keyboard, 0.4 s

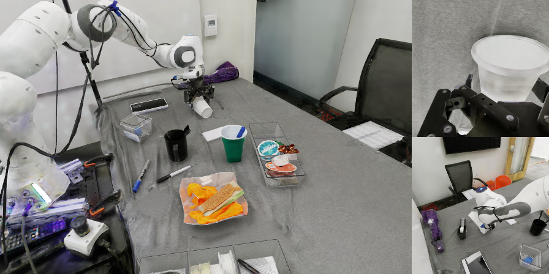R -62 574 1112, 6 99 -13, 89 1 45, 84. Camera 606, -3 56 83, 100 6 0

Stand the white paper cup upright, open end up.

> i1 x1
